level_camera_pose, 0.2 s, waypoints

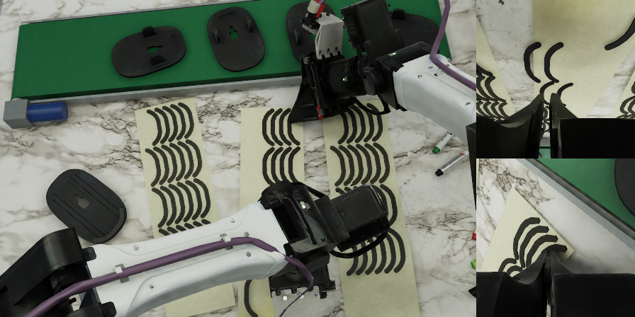R 17 834 425, -74 64 21, 65 59 48, 0. L 6 795 196, 1 100 3, -100 1 -9, 9. Camera 852, -9 92 38, 100 9 0
R504708356426564521565559548000 L501699299501600503400501491009

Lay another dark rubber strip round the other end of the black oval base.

R505710356428567520567558546000 L502703296501600501400501497008
